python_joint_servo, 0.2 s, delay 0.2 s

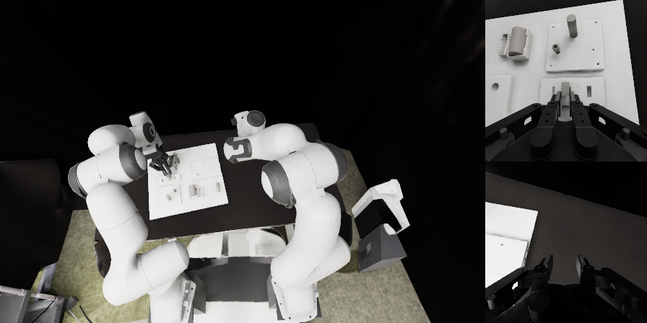R joints 17 14 0 -129 7 168 -54, 614 -73 181, 40 14 -91, 34 -94 0, 36. L joints 25 41 -17 -98 1 109 136, 539 317 50, -44 -25 -86, -19 97 -18, 11. Camera -175 -33 1194, 55 -3 -83, -6 -100 -1
right.servo_j([0.298, 0.246, -0.007, -2.256, 0.116, 2.939, -0.949])
right.gripper.move(0.036)
left.servo_j([0.442, 0.714, -0.291, -1.707, 0.022, 1.900, 2.368])
left.gripper.move(0.011)

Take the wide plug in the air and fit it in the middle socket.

right.servo_j([0.296, 0.265, -0.006, -2.239, 0.124, 2.939, -0.957])
left.servo_j([0.440, 0.720, -0.290, -1.700, 0.024, 1.900, 2.368])
left.gripper.move(0.000)
